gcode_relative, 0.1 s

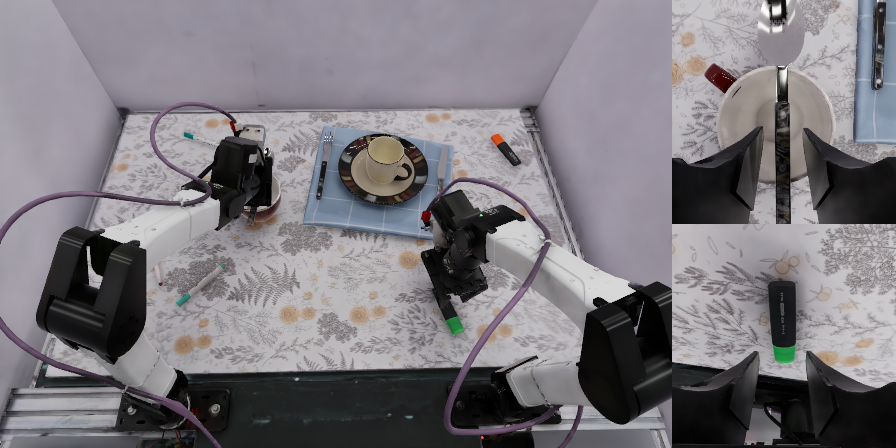R 191 -226 55, 8 2 -100, 27 -96 0, 42. L 431 173 95, 75 -8 -65, -10 -99 0, 36. Camera -101 15 831, 52 -2 -86, -2 -100 1

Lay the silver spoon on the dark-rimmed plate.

T1 G91 G1 X0.3 Y-0.2 Z0.1 A0.0 B0.0 C0.0 S42.3
T2 G91 G1 X-0.1 Y-0.9 Z-0.1 A-0.1 B0.1 C-0.5 S36.8
